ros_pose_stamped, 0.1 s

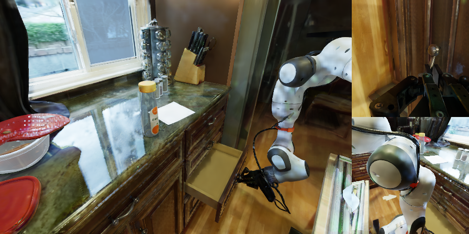R 396 -130 -449, 72 14 -68, 68 9 73, 11. Camera 205 604 338, 61 -63 -48, -72 -69 0
pose: {position: {x: 0.3961, y: -0.1304, z: -0.4489}, orientation: {x: 0.598, y: 0.695, z: 0.314, w: 0.245}}
gripper: {position: 0.0105}

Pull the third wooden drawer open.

pose: {position: {x: 0.3730, y: -0.1354, z: -0.4497}, orientation: {x: 0.592, y: 0.706, z: 0.297, w: 0.251}}
gripper: {position: 0.0000}
